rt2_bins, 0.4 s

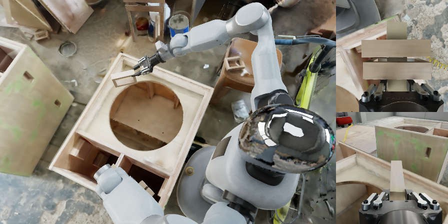R 641 -248 839, 65 57 -50, 66 -75 0, 31. L 360 261 884, 0 0 -100, 34 94 0, 39. Camera 198 223 1875, 16 -32 -93, -90 -44 0

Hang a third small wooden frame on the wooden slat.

0 115 162 134 129 127 138 255 128 128 128 128 128 128 255
